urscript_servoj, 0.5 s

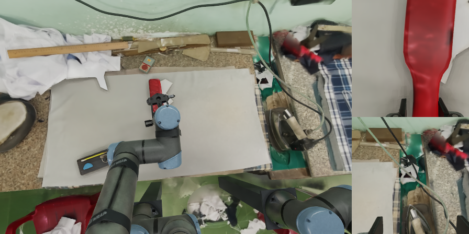R joints -73 -53 -112 -77 81 15, 376 -371 435, 50 -1 -87, -1 -100 1, 88. L joints -89 -97 -137 -27 96 -9, 428 210 37, 16 11 -98, 18 -98 -8, 38. Camera 268 184 850, 21 -6 -98, -8 -100 4
servoj([-1.2654, -0.9227, -1.9512, -1.3375, 1.4087, 0.2688]) # right
rq_move(0) # right
servoj([-1.5496, -1.6954, -2.3839, -0.4750, 1.6816, -0.1490]) # left
rq_move(144) # left

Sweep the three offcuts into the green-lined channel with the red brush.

servoj([-1.9084, -1.8506, -2.1462, -0.6308, 1.7435, -0.6573]) # left
rq_move(254) # left
